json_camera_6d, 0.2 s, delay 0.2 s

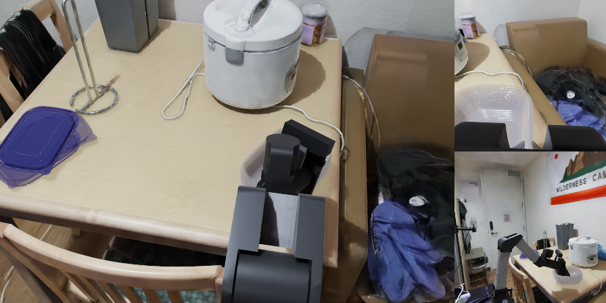R 178 53 868, 59 -29 75, 78 46 -43, 7. Camera 753, 0 -70 -72
{"arm": {"position": [0.178, 0.053, 0.868], "rotation": [0.218, -0.840, -0.497, 0.776, 0.458, -0.434], "gripper": 0.007}}

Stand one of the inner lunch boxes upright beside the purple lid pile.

{"arm": {"position": [0.177, 0.033, 0.840], "rotation": [0.226, -0.859, -0.458, 0.776, 0.443, -0.448], "gripper": 0.000}}
